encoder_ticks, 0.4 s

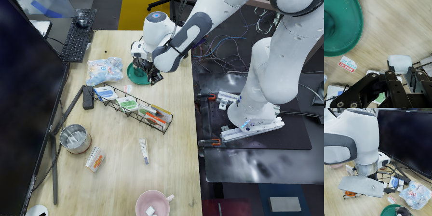R joints 3 0 -19 -150 10 154 -63, 436 -117 139, 8 3 -100, -62 79 -2, 23. Camera 367 506 972, 2 -50 -87, -100 -3 0
2085,2046,1834,340,2158,3799,1327,23

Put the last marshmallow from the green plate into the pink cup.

2115,1947,1882,298,2110,3748,1438,23
